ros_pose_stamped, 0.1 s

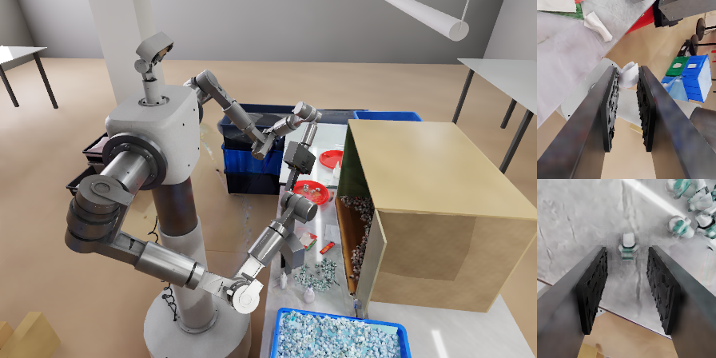R 419 -100 24, 1 0 -100, 50 -86 0, 27. L 413 161 192, -29 -65 -71, -48 -54 69, 12. Base. Camera 433 -905 967, -8 82 -56, 100 10 0
right_pose: {position: {x: 0.4191, y: -0.0995, z: 0.0245}, orientation: {x: -0.965, y: -0.260, z: -0.003, w: 0.000}}
right_gripper: {position: 0.0271}
left_pose: {position: {x: 0.4128, y: 0.1611, z: 0.1923}, orientation: {x: 0.876, y: -0.291, z: -0.039, w: 0.382}}
left_gripper: {position: 0.0125}
base: {forward: 0.0000, left: 0.0000, turn_left: 0.000}

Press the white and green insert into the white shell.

right_pose: {position: {x: 0.4211, y: -0.0990, z: 0.0218}, orientation: {x: -0.965, y: -0.262, z: -0.006, w: 0.000}}
right_gripper: {position: 0.0270}
left_pose: {position: {x: 0.4129, y: 0.1610, z: 0.1923}, orientation: {x: 0.877, y: -0.291, z: -0.039, w: 0.381}}
left_gripper: {position: 0.0069}
